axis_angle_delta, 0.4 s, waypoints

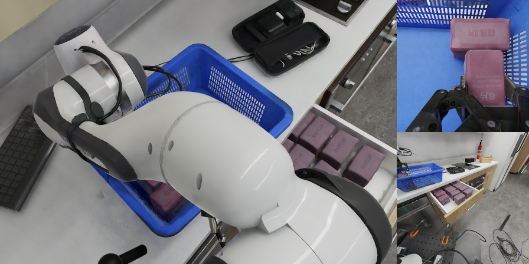R 487 364 90, -29 -24 -92, -74 68 5, 55. Camera 146 204 851, 49 5 -87, 3 -100 -4

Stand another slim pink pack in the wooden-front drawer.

position: 5.6 -3.6 2.9; rotation: 0.75 -0.38 0.54 12.9; gripper: 1.4
